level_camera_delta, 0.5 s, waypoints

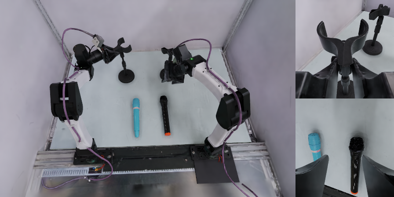R 101 763 542, -35 84 42, 93 36 5, 57. L -181 683 685, 83 -4 56, 56 0 -83, 19. Camera 937, -1 87 49, 100 1 0

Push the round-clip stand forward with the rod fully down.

R500499500500500500501 L502570491485501501481
